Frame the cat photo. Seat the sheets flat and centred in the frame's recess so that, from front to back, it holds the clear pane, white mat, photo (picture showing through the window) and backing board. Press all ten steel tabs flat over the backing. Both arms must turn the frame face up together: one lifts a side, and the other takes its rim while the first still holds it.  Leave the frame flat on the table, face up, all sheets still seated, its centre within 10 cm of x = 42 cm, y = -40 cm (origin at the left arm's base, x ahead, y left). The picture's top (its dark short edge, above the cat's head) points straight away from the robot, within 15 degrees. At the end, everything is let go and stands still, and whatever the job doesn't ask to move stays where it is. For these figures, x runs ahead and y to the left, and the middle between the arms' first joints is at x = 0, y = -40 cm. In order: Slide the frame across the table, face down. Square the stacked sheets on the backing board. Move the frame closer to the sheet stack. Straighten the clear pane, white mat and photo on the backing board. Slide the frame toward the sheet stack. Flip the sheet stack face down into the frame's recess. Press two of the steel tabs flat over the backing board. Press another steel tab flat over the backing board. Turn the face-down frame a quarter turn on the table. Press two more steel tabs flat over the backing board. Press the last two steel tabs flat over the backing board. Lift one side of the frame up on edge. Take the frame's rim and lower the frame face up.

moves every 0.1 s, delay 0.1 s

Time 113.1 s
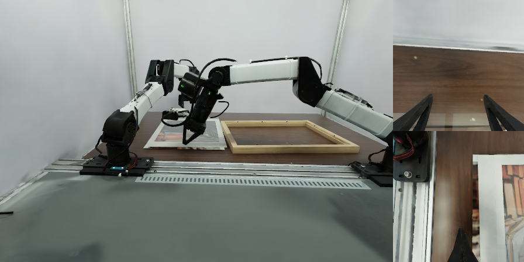C518 R489567418454589500503502600000 L492561552505580559600495499087

L499515497497501502500
L499513496497500502500
R499499501 L500509498
L500509498
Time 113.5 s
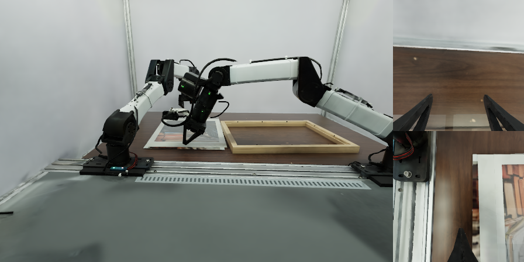C518 R489567418454589500503502600000 L492562552504581559600496499087

L500509498
L500509498
L500508498
L500508499
L500507499
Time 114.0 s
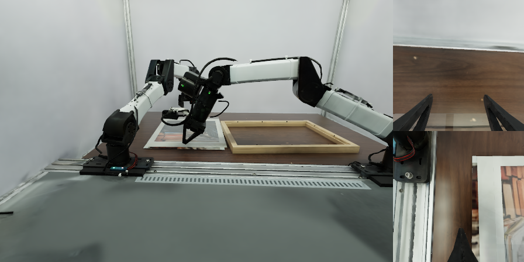C518 R489566418454589500503501600000 L492563551504581558600496499087

L500506500
L500504500
hold
hold
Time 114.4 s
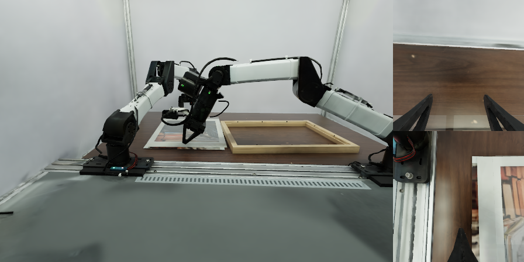C518 R489566418454589500503501600000 L492565551503582557600497499087

L500498500
L500497500
L500498500
L500498500
L500498500
hold
L500498500
L501497500
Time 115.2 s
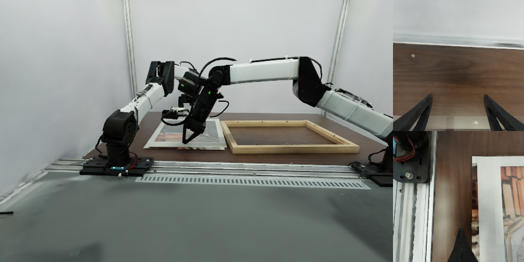C518 R489566418454589500503501600000 L491566551503582556600497499087

L501495501
L501493502
L500493502
L500493502
L501493502
L501493502
L501493502
